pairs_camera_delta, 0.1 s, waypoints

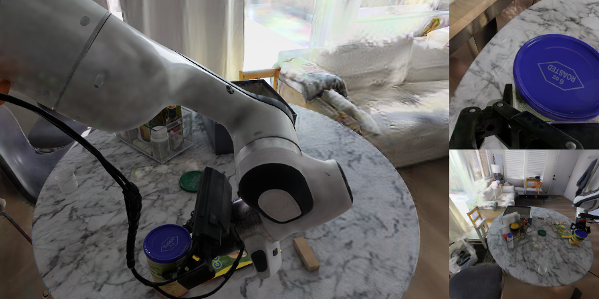R -104 199 558, -82 44 38, 6 -58 81, 90. Camera 573, 1 -81 -58

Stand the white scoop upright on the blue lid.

position x=+19 y=+1 z=-1 rotation rx=-0.1 ry=+0.2 rz=+0.4
